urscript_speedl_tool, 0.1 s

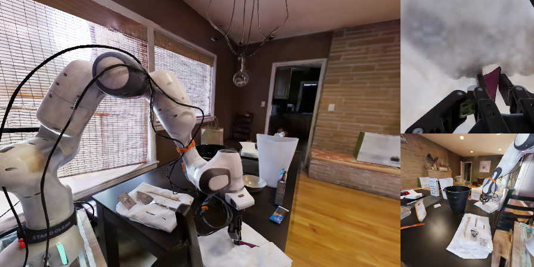R 157 510 522, 16 98 -7, 41 0 91, 24. Camera 549, 1 20 98, 100 -3 0

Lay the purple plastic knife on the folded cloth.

speedl(in_tool([0.003, -0.010, -0.009, 0.00, 0.00, 0.00]), a=5)
rq_move(255)
